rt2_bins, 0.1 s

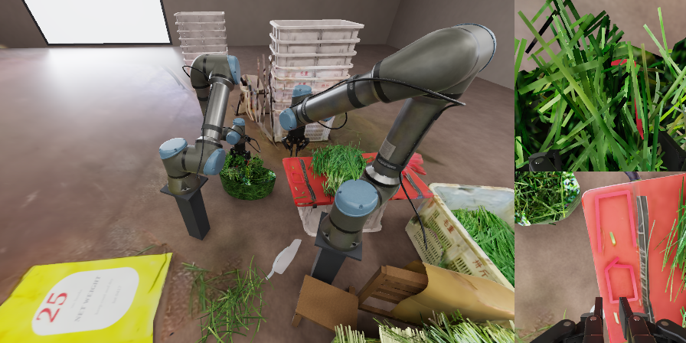R 317 -87 141, 1 -1 -100, 30 -95 2, 20. L 508 317 -166, -1 -1 -100, -2 -100 1, 88. Camera -533 -241 745, 70 29 -65, 38 -92 0

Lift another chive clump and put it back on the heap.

0 128 128 128 128 128 128 197 128 128 128 128 128 128 0
